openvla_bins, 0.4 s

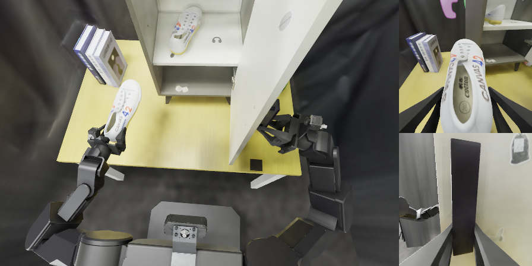R 165 -27 542, -94 -35 -6, 31 -89 35, 28. L -313 -17 753, 19 -79 59, 98 18 -8, 68. Base. Camera 984, 0 -37 -93

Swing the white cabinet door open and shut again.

128 128 128 128 128 128 0 161 120 122 128 127 131 71 128 128 128
